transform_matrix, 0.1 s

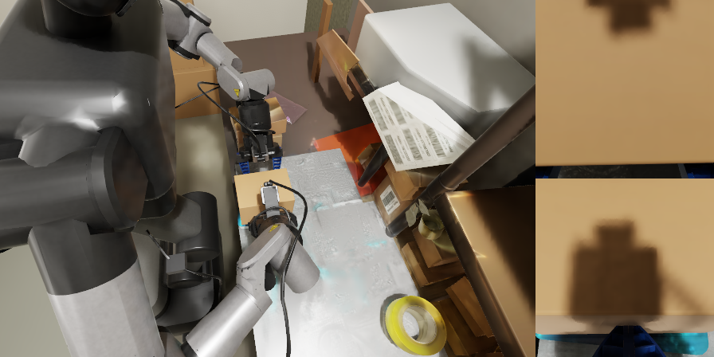R 244 -79 91, 1 67 -74, 100 -1 0, 0. L 247 48 93, 0 -54 -84, -100 1 0, 74. Camera 180 -392 807, 10 51 -85, 98 -19 0
right matrix: 0.007 1.000 0.008 0.244 0.743 -0.011 0.669 -0.079 0.669 0.002 -0.743 0.091; gripper: 0.000
left matrix: -0.012 -1.000 -0.003 0.247 -0.839 0.011 -0.545 0.048 0.545 -0.004 -0.839 0.093; gripper: 0.074

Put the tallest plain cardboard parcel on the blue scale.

right matrix: 0.009 1.000 0.005 0.242 0.729 -0.010 0.684 -0.084 0.684 -0.002 -0.729 0.093
left matrix: -0.011 -1.000 -0.007 0.245 -0.829 0.013 -0.559 0.054 0.559 -0.001 -0.829 0.092; gripper: 0.073
